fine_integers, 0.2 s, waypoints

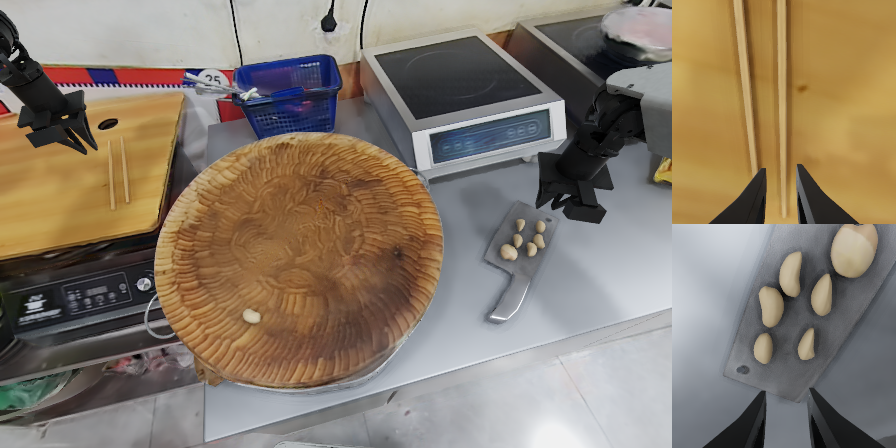R 592 -359 83, 0 0 -100, 19 98 0, 25. L 641 544 176, 0 0 -100, -50 87 0, 18. Camera 198 -15 555, 57 9 -81, 7 -100 -6
59204,-35922,8336,2958,31237,-49,2525,64061,54413,17561,8087,-30310,-27,1763

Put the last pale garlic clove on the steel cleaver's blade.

59104,-36525,8434,3103,31282,-88,2646,64043,54435,17567,8086,-30309,-34,1836
